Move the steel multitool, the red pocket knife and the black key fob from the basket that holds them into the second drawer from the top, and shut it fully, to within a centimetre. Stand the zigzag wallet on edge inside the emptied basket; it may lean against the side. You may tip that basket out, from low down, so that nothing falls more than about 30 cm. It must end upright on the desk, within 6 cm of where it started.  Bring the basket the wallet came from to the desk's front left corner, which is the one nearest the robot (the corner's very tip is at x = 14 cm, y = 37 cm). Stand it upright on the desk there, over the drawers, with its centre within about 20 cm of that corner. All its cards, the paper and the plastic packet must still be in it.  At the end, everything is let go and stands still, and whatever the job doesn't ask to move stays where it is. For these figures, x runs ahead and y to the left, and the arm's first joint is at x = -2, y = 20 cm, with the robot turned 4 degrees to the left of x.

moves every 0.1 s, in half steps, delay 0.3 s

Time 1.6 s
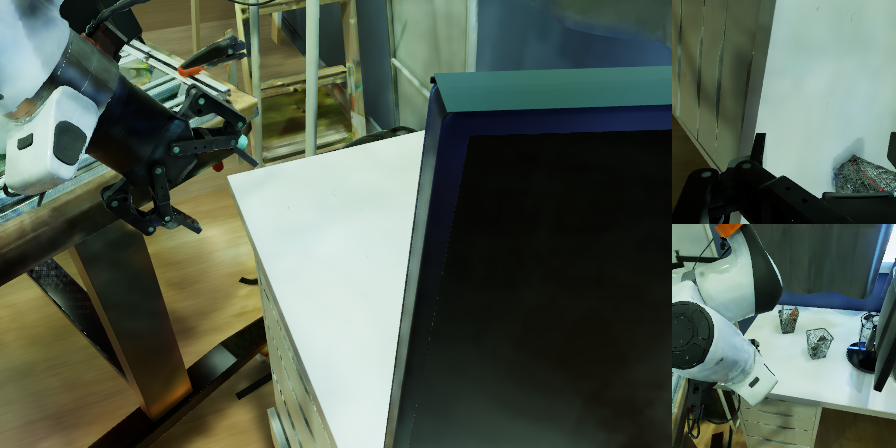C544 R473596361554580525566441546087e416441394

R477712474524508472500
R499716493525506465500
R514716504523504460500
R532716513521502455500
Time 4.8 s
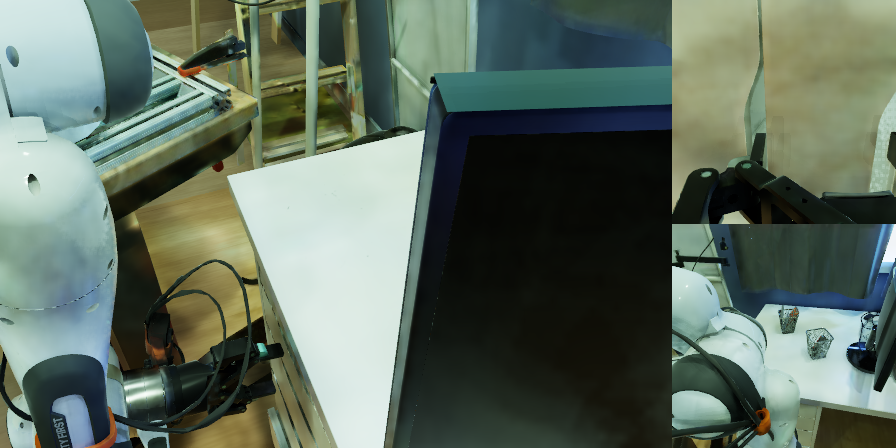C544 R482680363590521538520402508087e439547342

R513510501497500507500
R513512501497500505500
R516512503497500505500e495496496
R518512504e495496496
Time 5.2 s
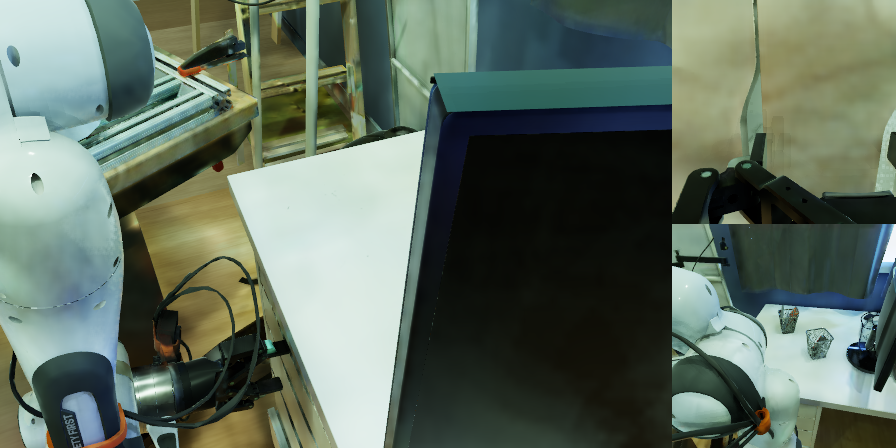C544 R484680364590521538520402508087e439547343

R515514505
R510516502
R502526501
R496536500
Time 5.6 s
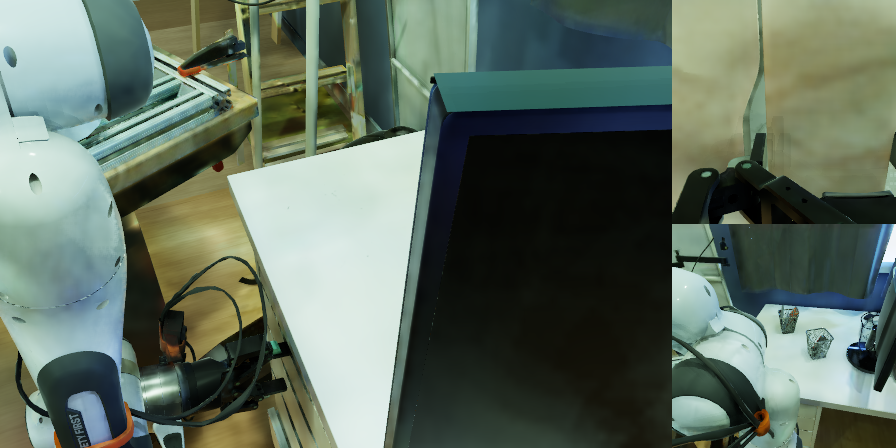C544 R486681364590522538521403508087e439547342

R478540494497500505500
R462544487496500509500
R436544477494500513500e468514489
R412542466494500517500e459504483
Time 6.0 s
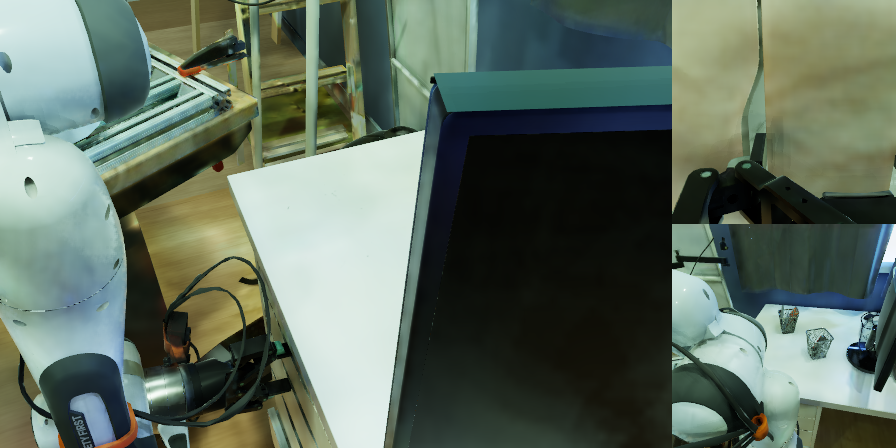C544 R488682365590521538519402508088e438548342

R381542453492500523500
R361542444489502528500
R344540438487502533500
R336540435485502537500
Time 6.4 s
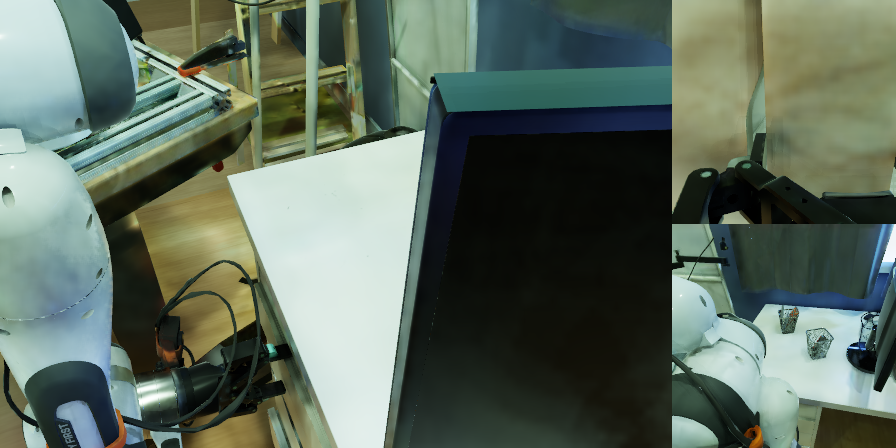C544 R485682364590520538518402508088e435549341

R333538433483500541500e454462470
R333538433481500540500e452460471
R335536432481500540500
R334536431481502540500
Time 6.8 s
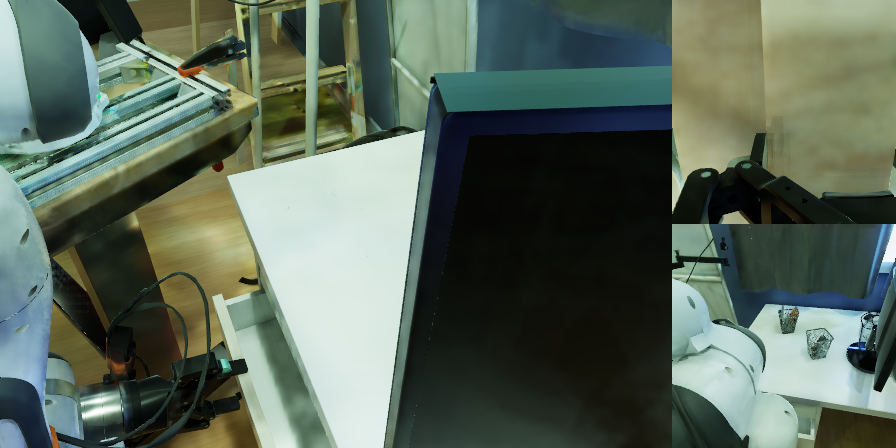C544 R469682357589525538523403509088e429547338

R341534434481500540500
R348532438481500540500e457464482
R389524455484498534500e468460483
R426516470485498528500
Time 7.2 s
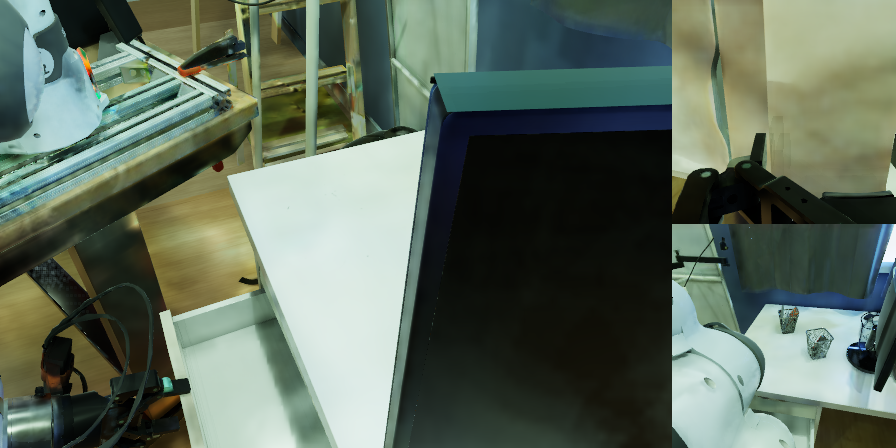C544 R446682347586536536534407513088e420542334

R457510484487500523500
R481506493489500519500
R490506498491498515500
R492506498491498514500
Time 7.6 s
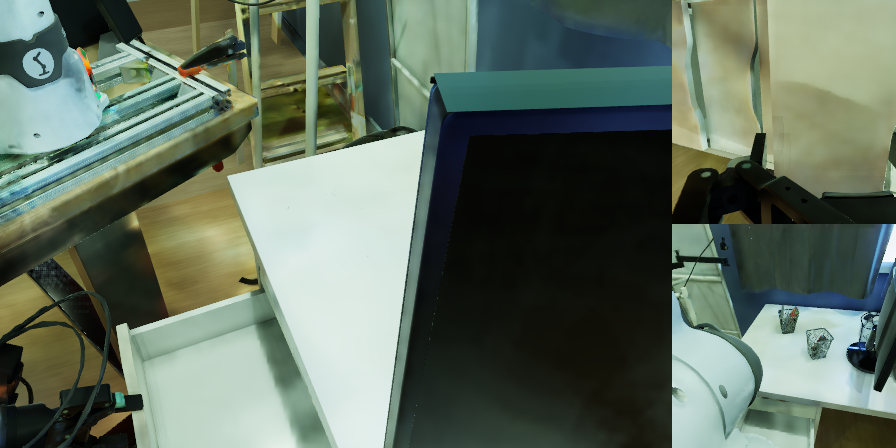C544 R433681342582545534542411516088e415538331

R492506498492498512500
R492506498492498512500
R492506498492498512500
R492506498492498512500
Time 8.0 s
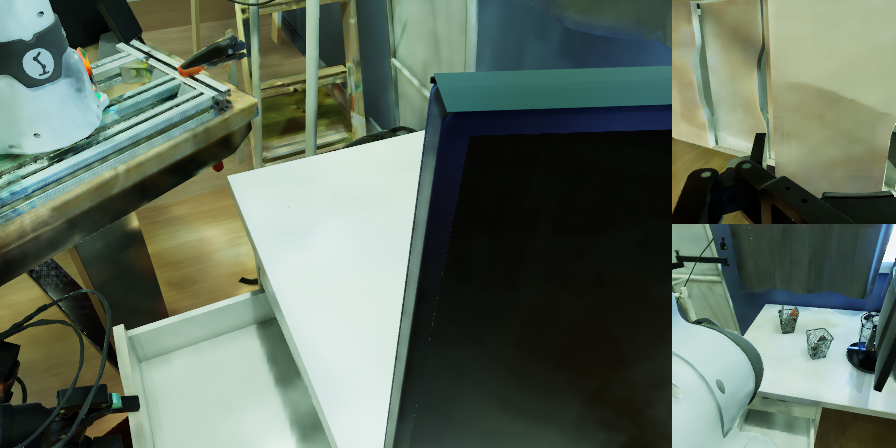C544 R432681341581548534545412517088e415536331

R492508498493498510500
R494508499494500508500
R496508500496500505500
R496508500
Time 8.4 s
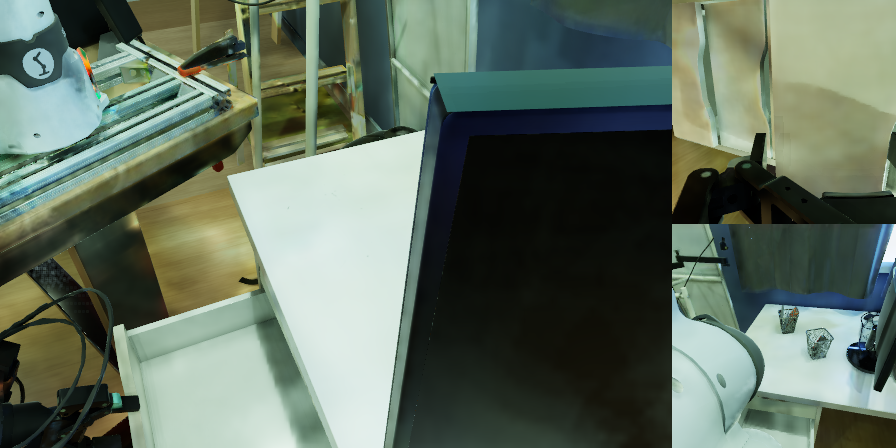C544 R431681341580550534546413518088e415535331

R496508500
R496508500
R497508501
R498494499497498507500
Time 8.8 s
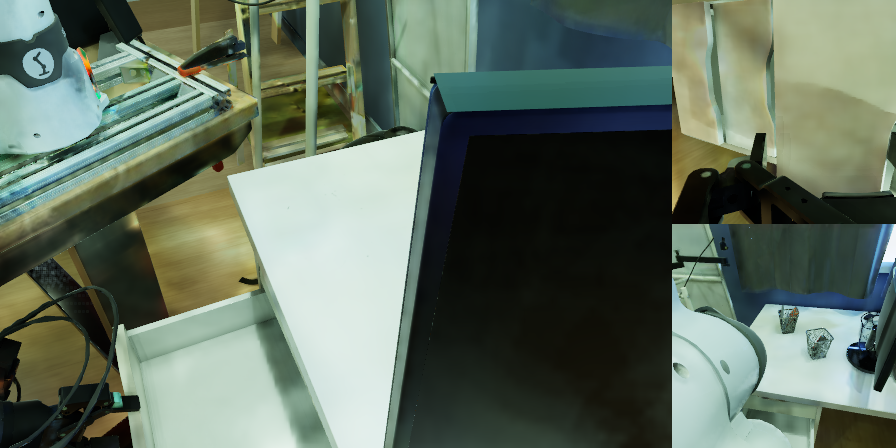C544 R431681341578553534549415520088e417533331

R499478497493494514500
R505440494485482528500
R511402490477474540500
R542362491477466527495
R575332495478464510495
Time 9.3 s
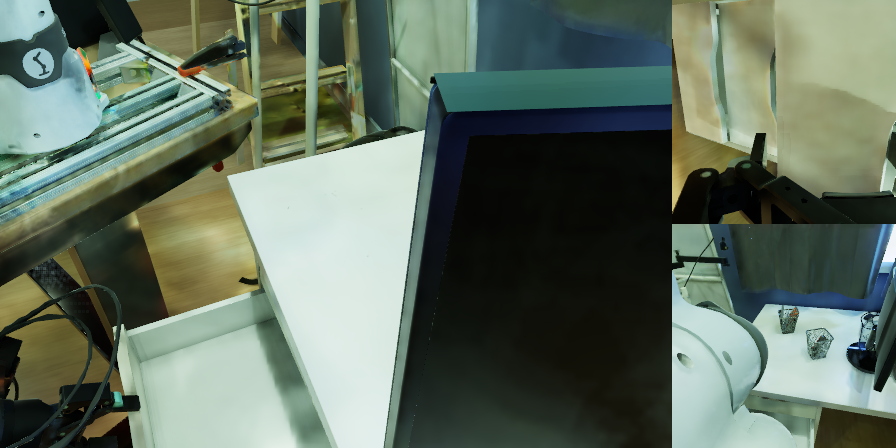C544 R431681341576557533552418523088e420529331

R602320504482462487491e555318552
R609320511485462471495e520338547
R610324516489462462490
R610326514492462456495
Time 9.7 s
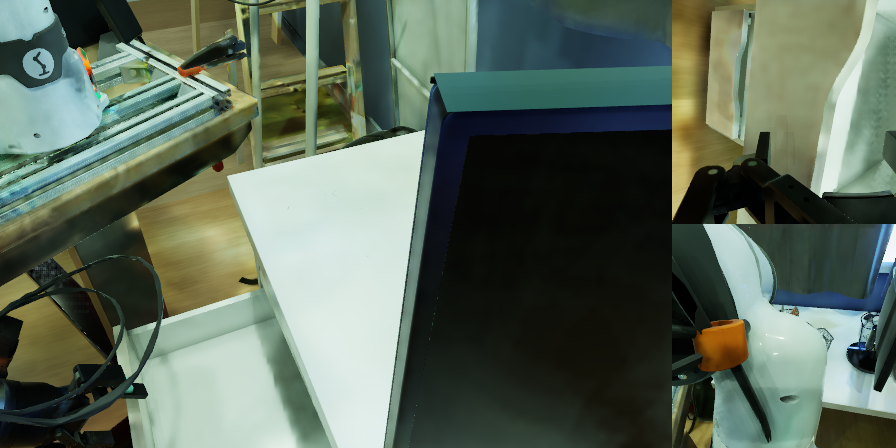C544 R436668338560571537558430542082e434511336

R615326514493460453489
R619326516493458453495
R620330517492456452490
R621332519491456454495
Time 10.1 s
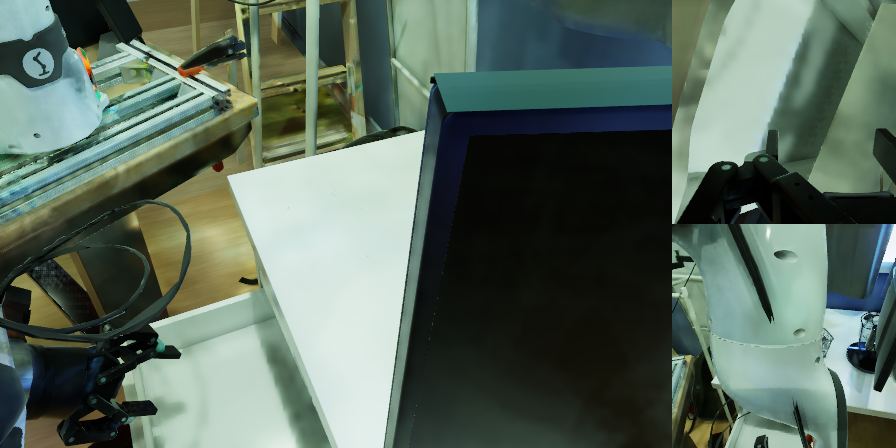C544 R452646339561566543538428557071e439491343

R620340521487454456490
R618348522482454458500
R618356522477452460493
R617364524472450460500e484428559
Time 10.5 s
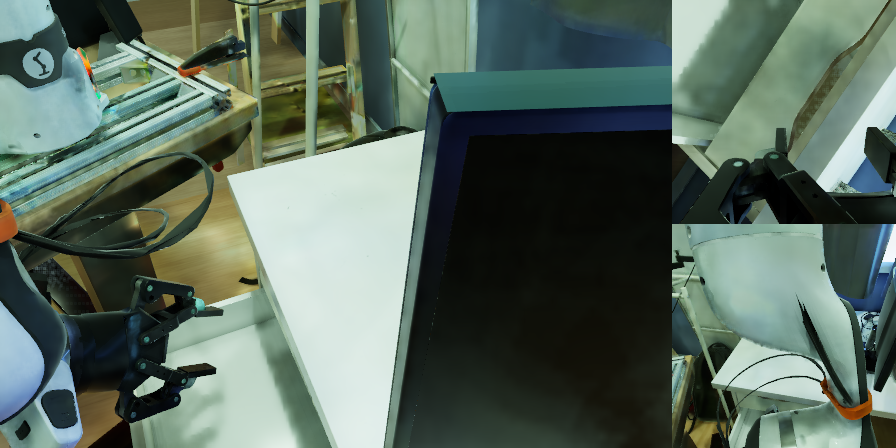C544 R470626339564557552510427568060e438478351

R617374524467450462495e485434559
R617384519461450466500
R618398513451450468500
R620408512446450468500
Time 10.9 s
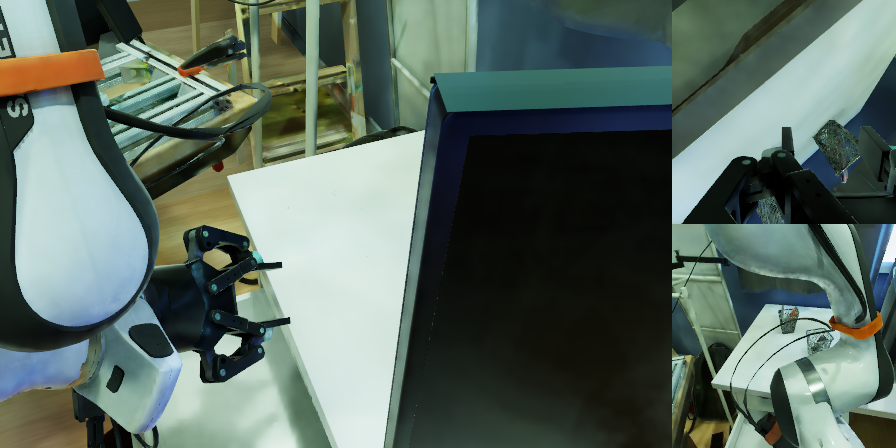C544 R487610340562554557485437576053e438469358

R625416512442450468500
R625422512439450469500
R621426510441450470494
R617428509443452471494
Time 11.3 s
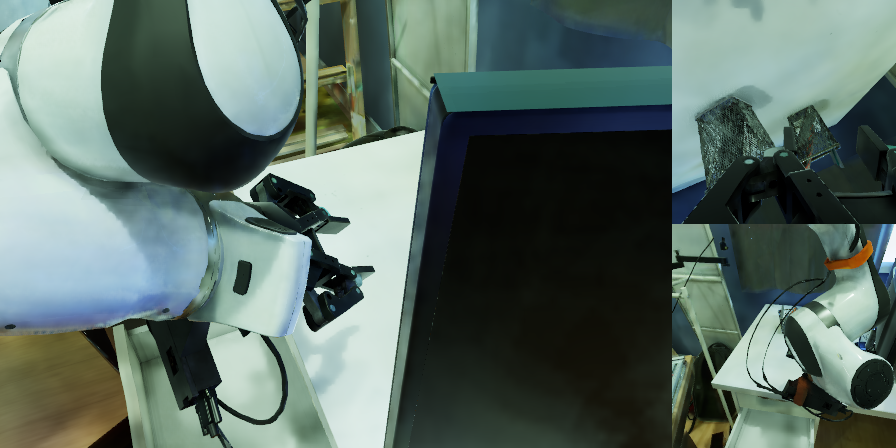C544 R508595343557559557456464582050e438460369

R592442506454462476495
R568454501466470482500
R535470496481480489500
R514482493492486494500
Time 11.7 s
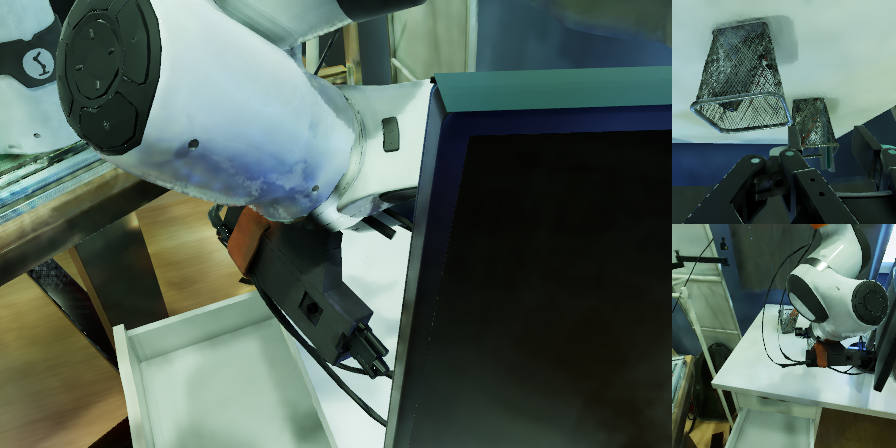C544 R527586345555568549435498576044e440455378

R502488492499490497500
R501488494501492498500
R501488494503492499500
R501488494503492499500
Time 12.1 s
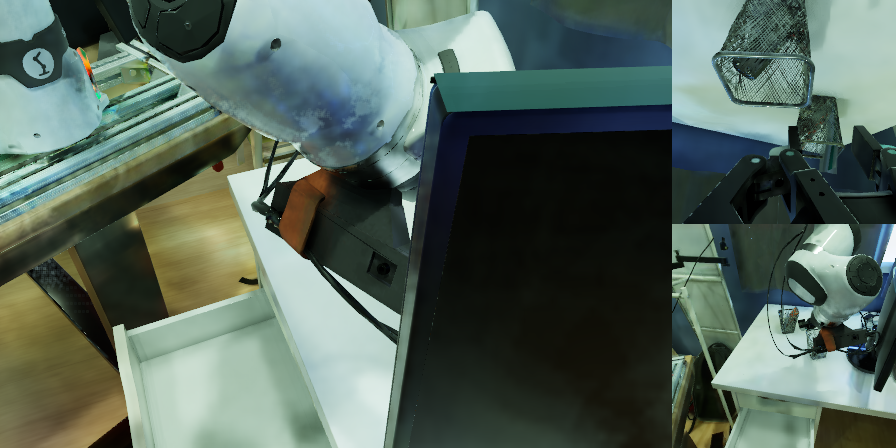C544 R533583346555571544430510570043e440454381

R502488496503494499500
R501490498505496498500
R500494500
hold
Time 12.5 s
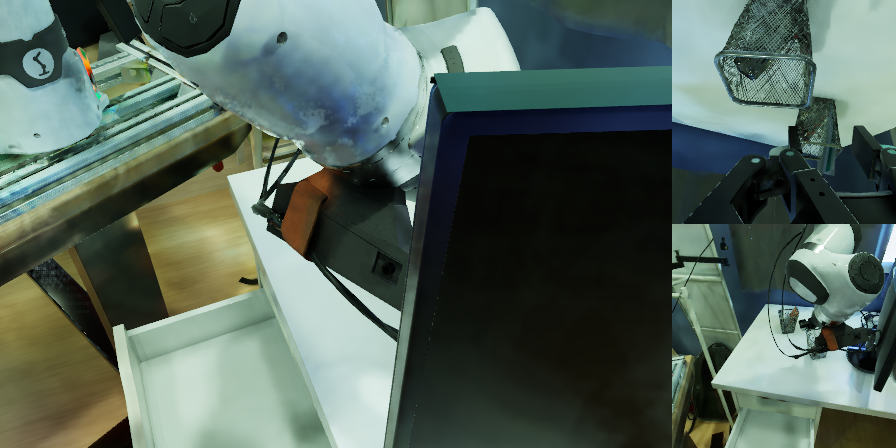C544 R533582345554572544428511569043e440454381

hold
R502504501
R502506501
R502504501
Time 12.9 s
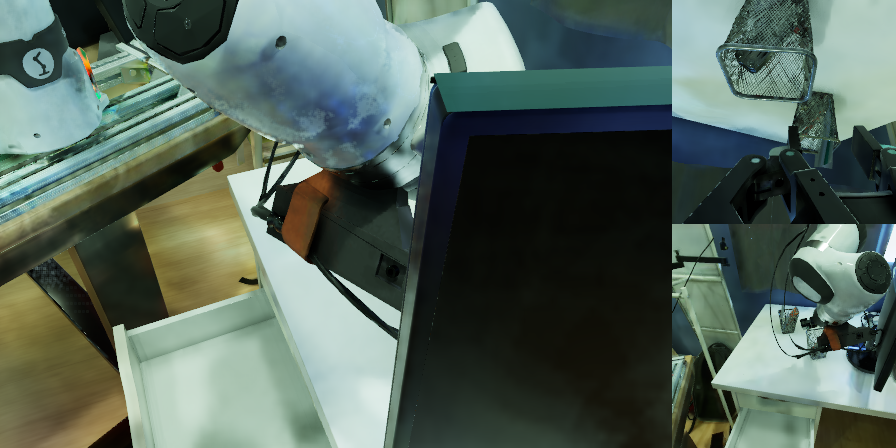C544 R533581345554570547427511568043e439454380

R502504501
hold
hold
hold
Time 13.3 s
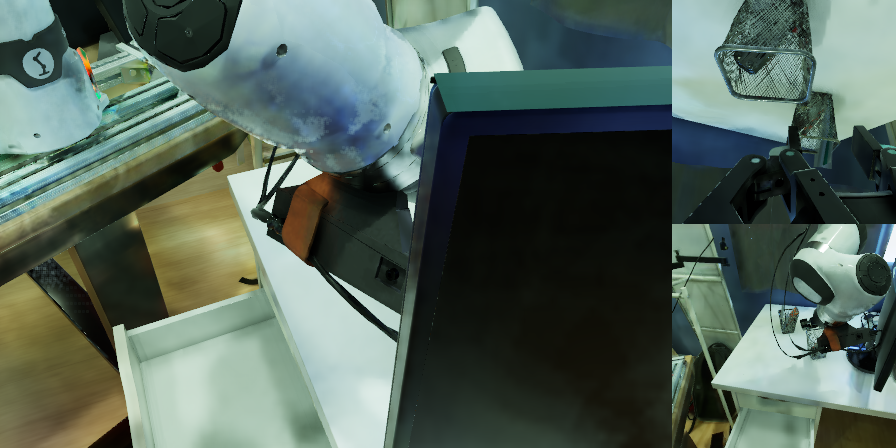C544 R533581345554570547427510568043e440454380

hold
R508512506
R514526509
R529556518
R542582524
R552596526498500499500
R553600525
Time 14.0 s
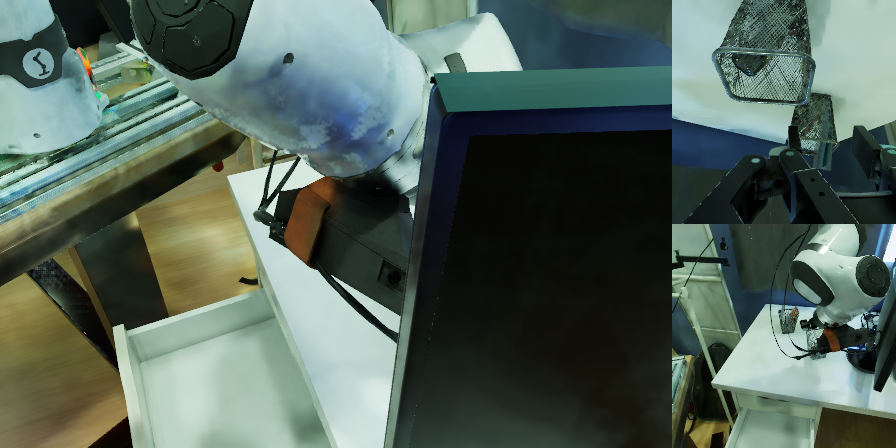C544 R534583346553570548427509567043e441456379

R549588518495500497493
R544574514494502495493
R537552506494502495494
R528536502494502495500
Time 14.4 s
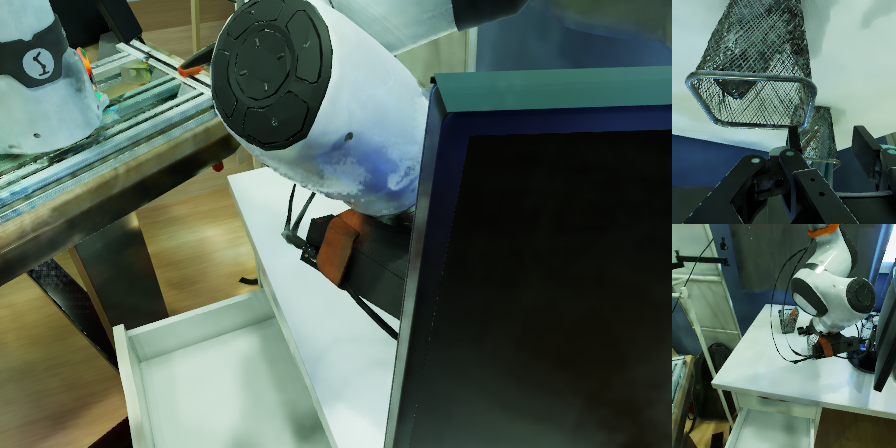C544 R539594351551570550426507567042e448462376

R520520496494502495500
R516510494494504495500
R511504494494504495500
R509504495494504495500
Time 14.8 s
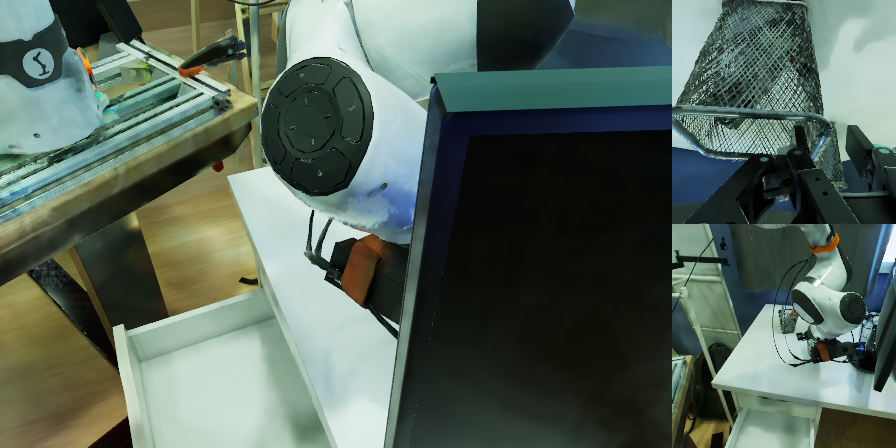C544 R543603354551570550425507566035e453467375

R507504494495502496500
R506504496495502496500
R505504498
R503504499
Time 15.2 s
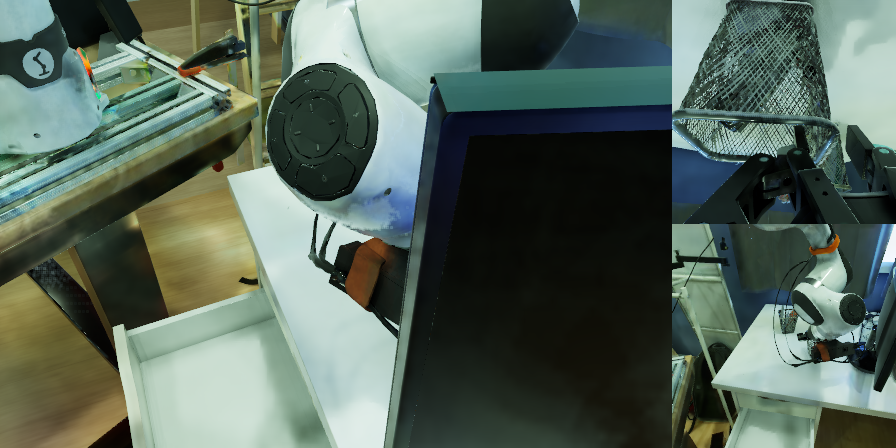C544 R543603353551570549426508567035e453468374

hold
R498500499500500500465
R497500501500500500465
R498498499500500500469
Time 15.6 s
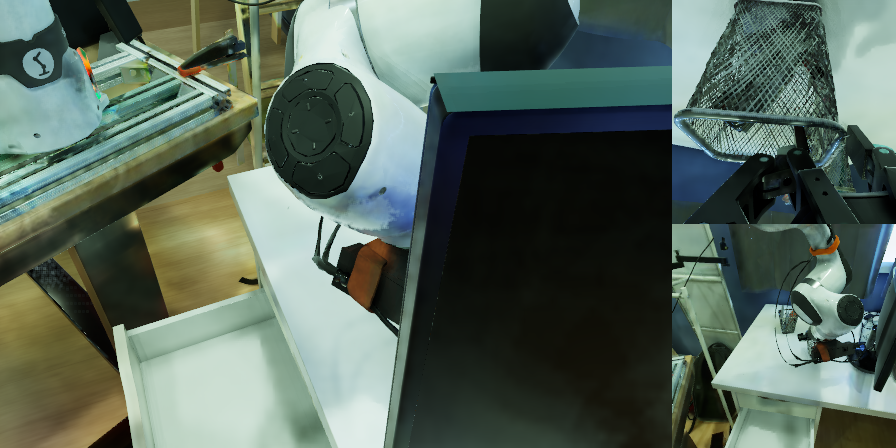C544 R544604353553570548426510567035e454468374

R498498499500500500479
R497498501500500500489
R497498501500500500495
R497486501500500500495
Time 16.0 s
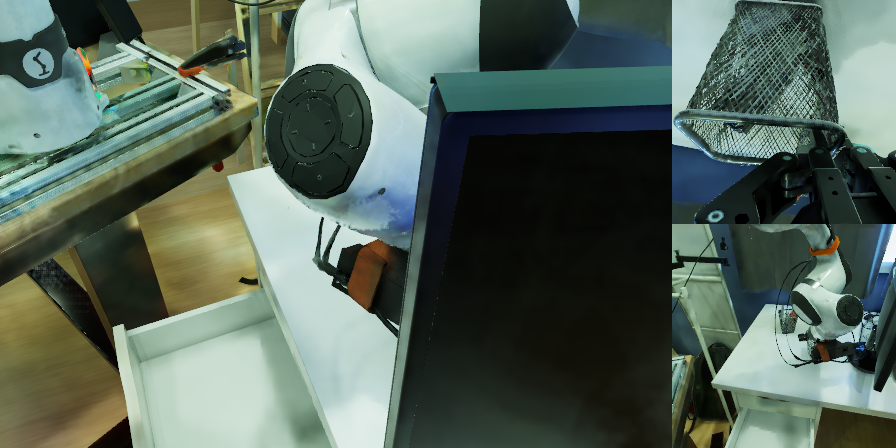C544 R544604353553570547426510567008e454468374

R497472501500500500495
R497458501
R497446501
R497448501
R495454502
R491462505
R490470507
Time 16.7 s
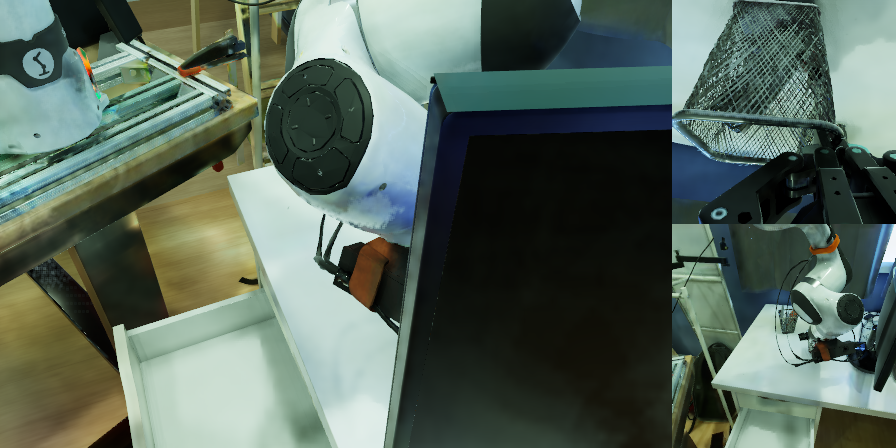C544 R545602353553570547427511567005e453468375

R490474507
R491476505
R494480504
R496488505
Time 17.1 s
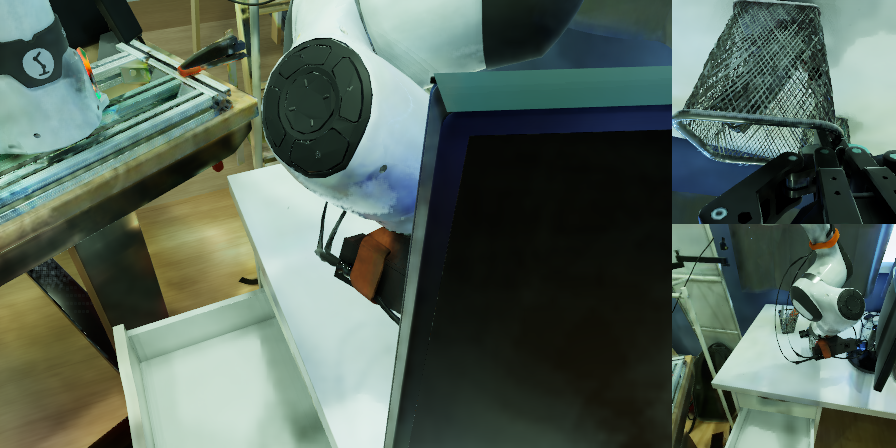C544 R545600352554570547427511567005e452466375

R496496503
hold
R500504500
R503504499
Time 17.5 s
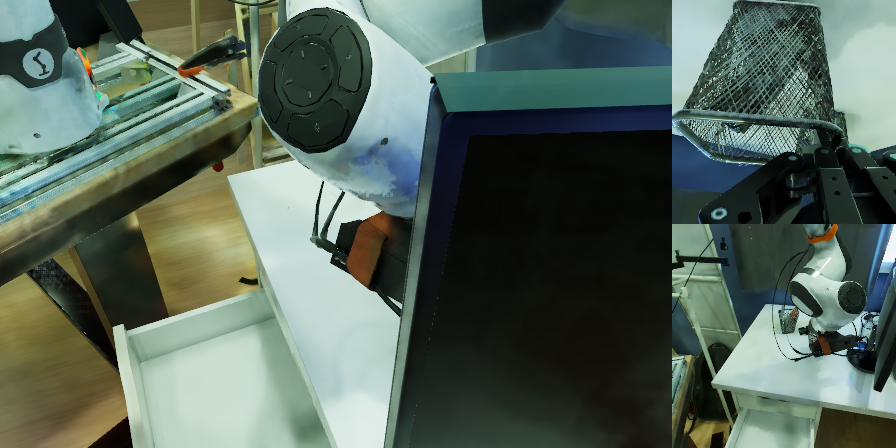C544 R544597353553571547427511567005e451464376

R504504500
R504504500
R505504498
R504504497
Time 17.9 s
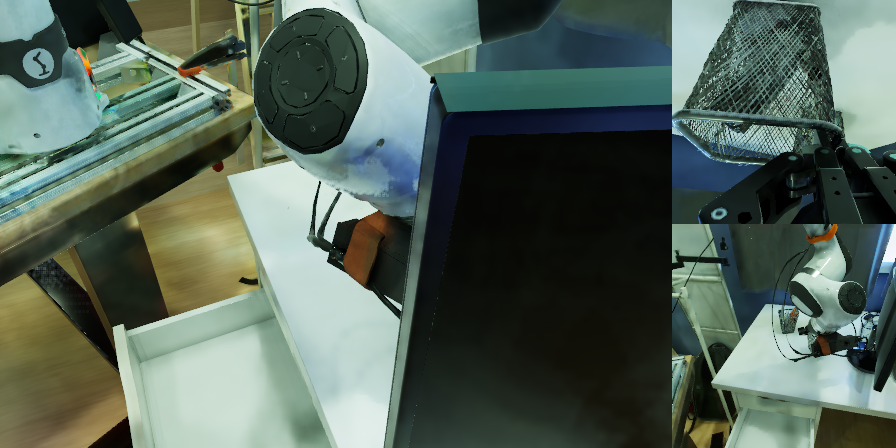C544 R544596353553570547426510567005e450464377

R504504495
R504504495
R504504497
R492498498505506504495
R480492500507512510495
R446478503518524524495
R414462509525534536495
R382444516532544546495
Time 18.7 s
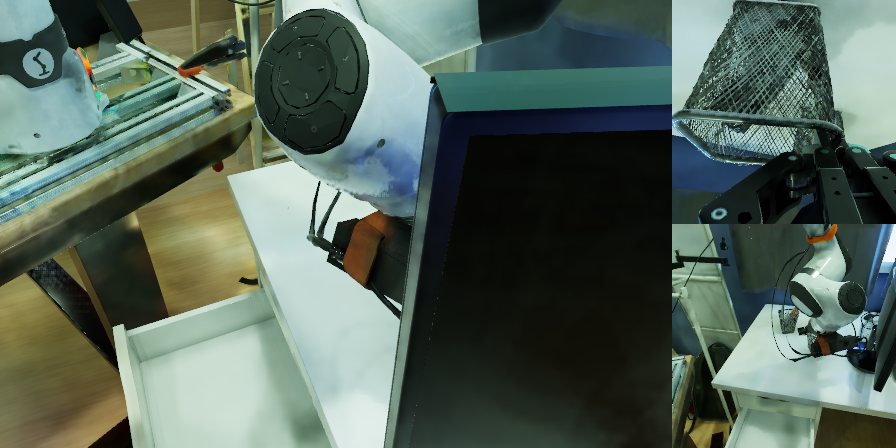C544 R543597353553571547427509568005e450463377

R366428521534550549495
R358420526536554550495
R353420531537556553495
R353434531537556553495
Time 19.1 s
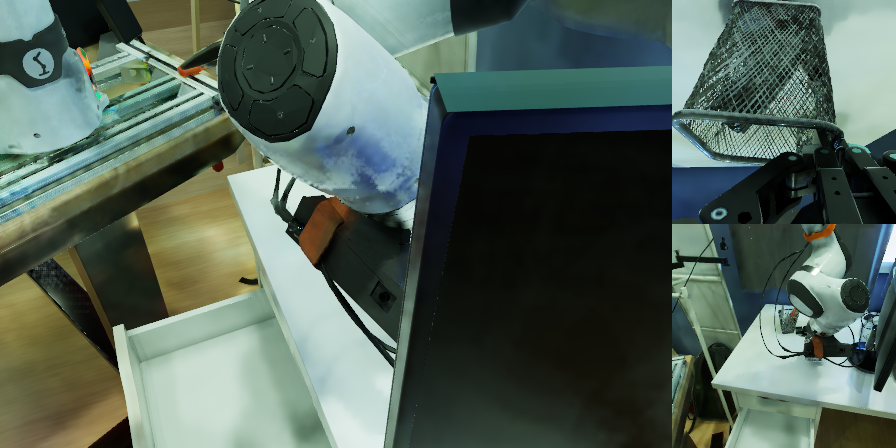C544 R534595352548574548440488579005e447460379

R356448530536556555495
R360472525535554556495
R362492522535554556495
R367518515533554557495
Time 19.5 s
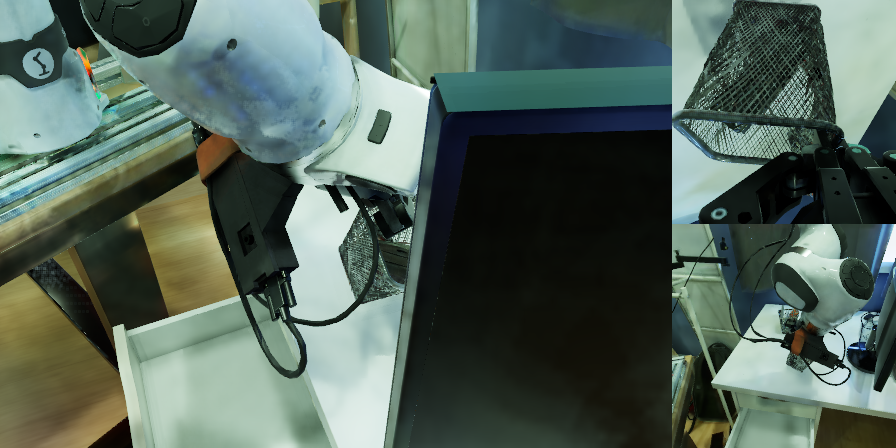C544 R514587353541577550470460586005e436451384

R370538508532554559495
R374564501531554561495
R376582495530552563495
R379608490531550565495
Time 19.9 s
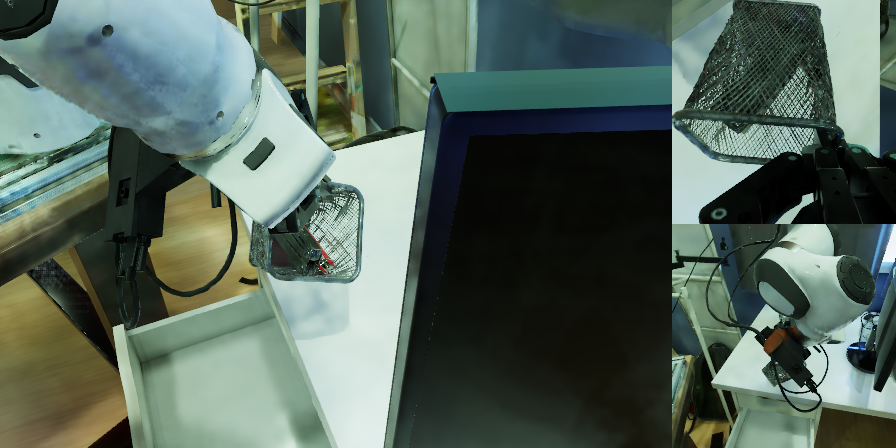C544 R495587354532578553507442581005e430447385

R381626486532550568495
R392638485532548568495
R406642485535546567495
R429642491535546567495
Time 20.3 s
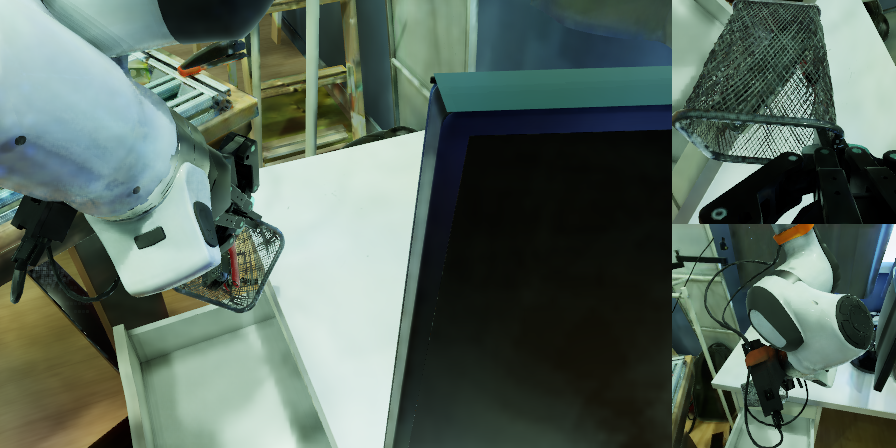C544 R476598353522579558545440566005e433451380

R446640497537546568495e578642400
R474636508539546567495e570654407
R494632517542546566495
R515626525546544563495
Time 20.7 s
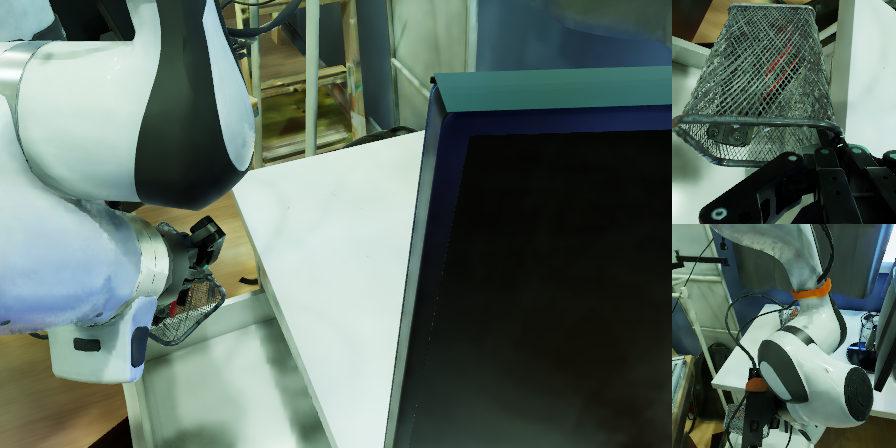C544 R462617352512575565576451542005e444464368

R528622531547542560495
R532606530550536550495
R534592527554532541495
R530568521561524526495
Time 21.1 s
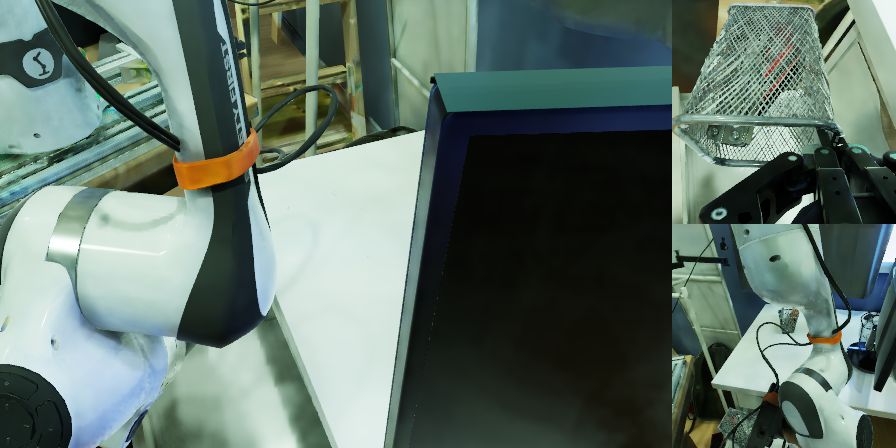C544 R459634354504565576595475517005e453485358

R527548513564520514495
R522530506566514505495
R513520500566508500495
R511516496554504497495
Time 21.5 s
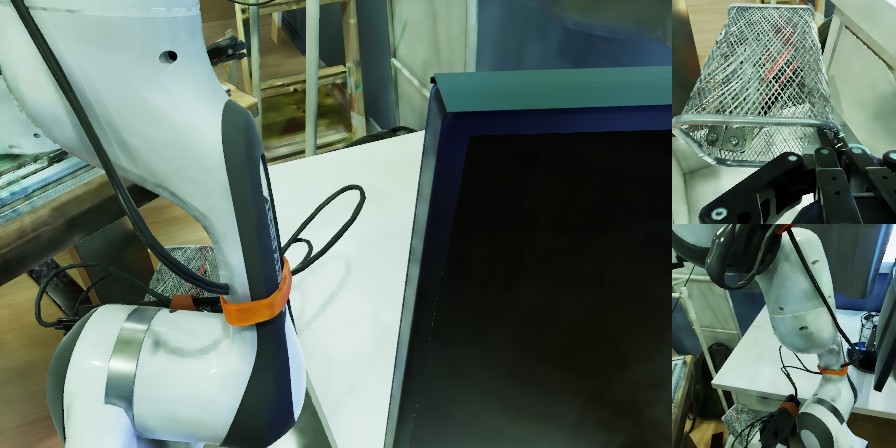C544 R462646358502545589600492501005e455507350

R511518496541502497495
R510518498526502497495
R511514501514500498495e465558490
R512508503510500498495
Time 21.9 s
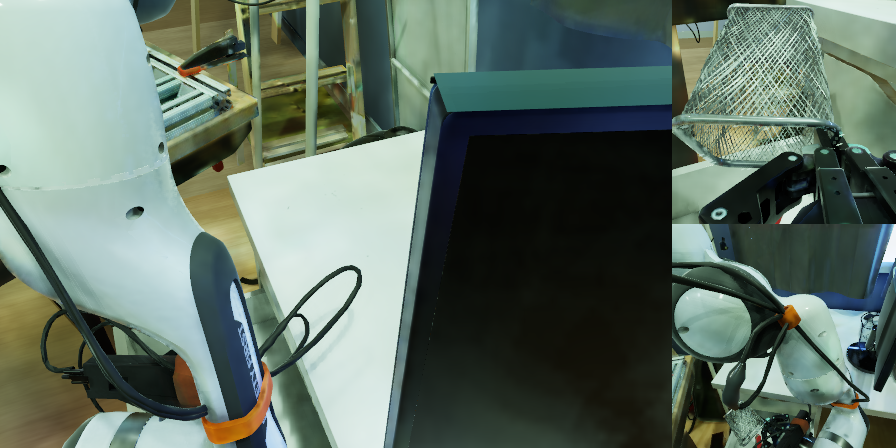C544 R463647359506518598600494495005e448528343

R512502503507502499495
R512500503505504498495
R505502503
R501502503
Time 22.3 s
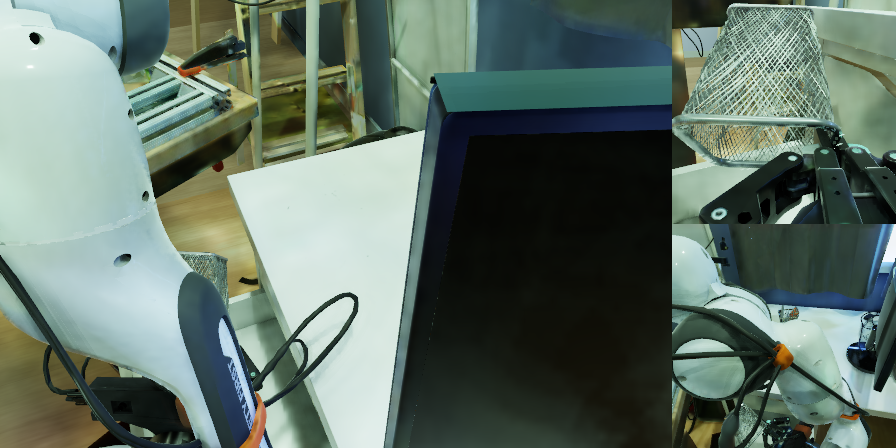C544 R464649359505511599600494496005e444537342

R500502504
hold
hold
hold
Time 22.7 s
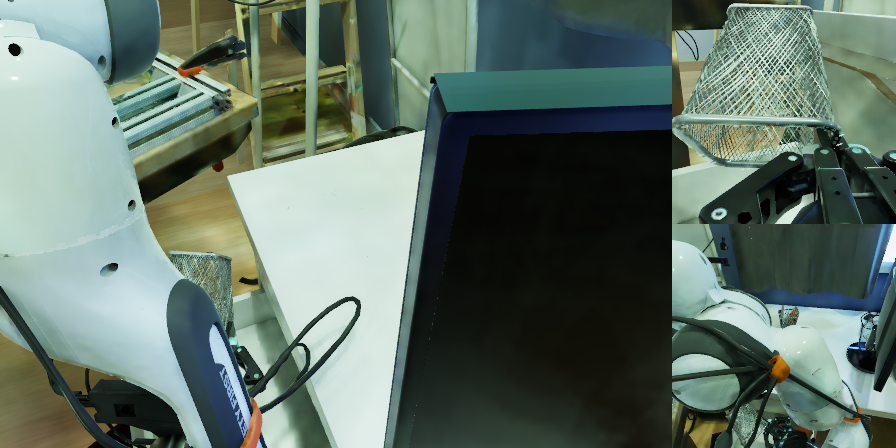C544 R465649358507509599600493494005e442538341

hold
hold
hold
R495490497493496497495
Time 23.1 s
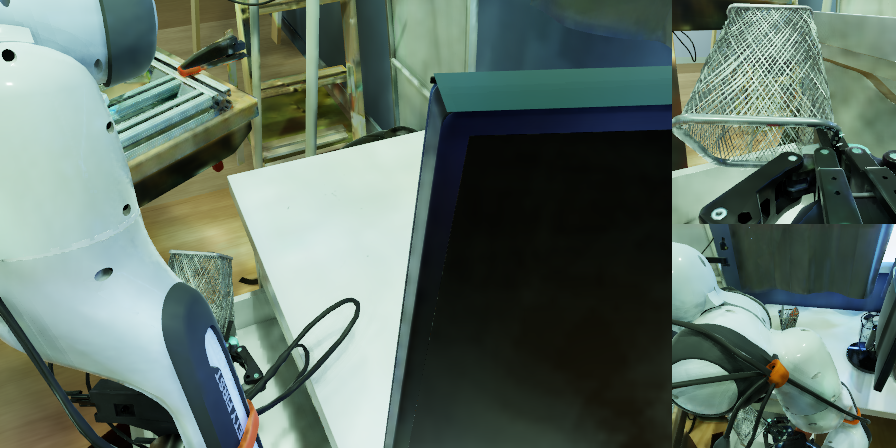C544 R465649359507508599600493493005e442538341

R494482495486494491495
R486456487465490479495
R479432484449484467495
R469404481435480459495
R463378485429478454495
R465364495429476449495
R464360507430476447495
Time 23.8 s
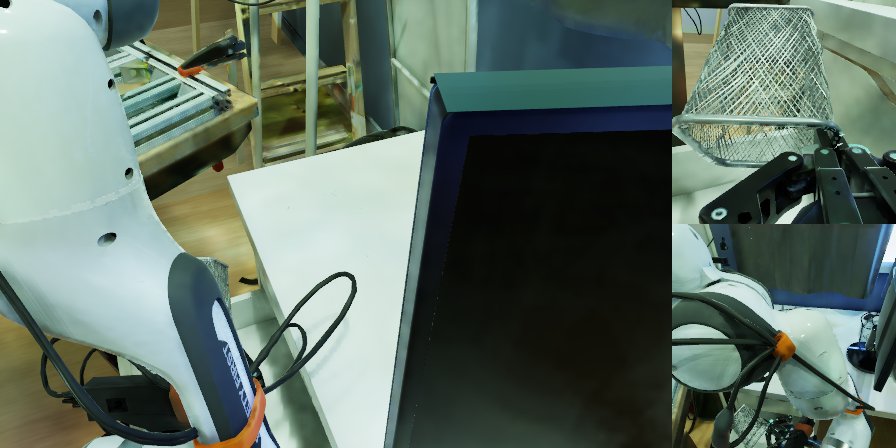C544 R465647355504522597599483499005e445527342

R472360522435474445495
R484362525439472443495
R508360530443470438495e419286621
R525360532446468435495e407308624
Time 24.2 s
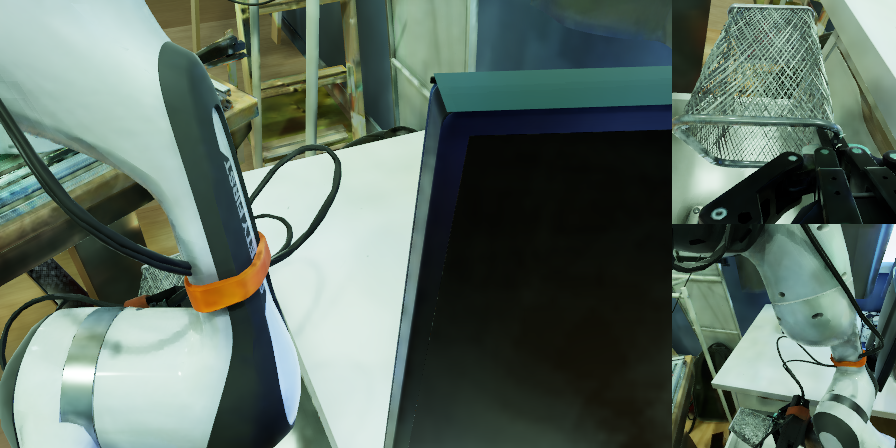C544 R464633348503553585591463520005e448494349

R550356534451466431495
R568354538456462429495
R585358540460460426495
R597366539462456425495
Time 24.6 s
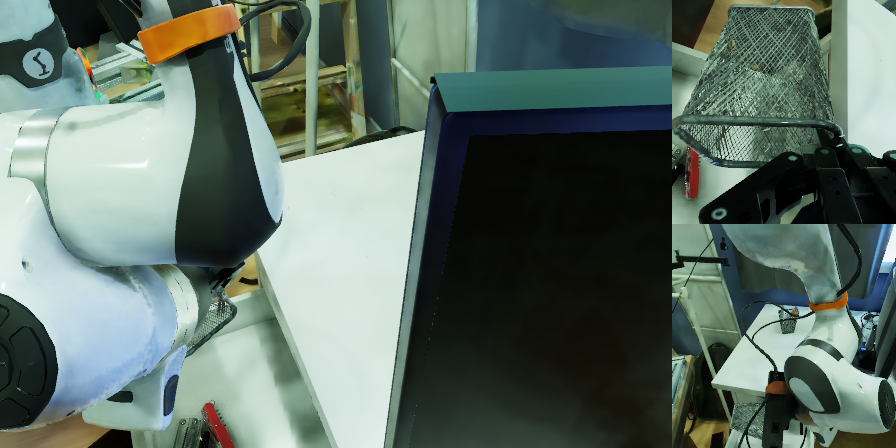C544 R468615349509571570572447545005e441467363

R602386532461454427495
R606404528463454428495
R608432520462452431495
R610454514462450431495
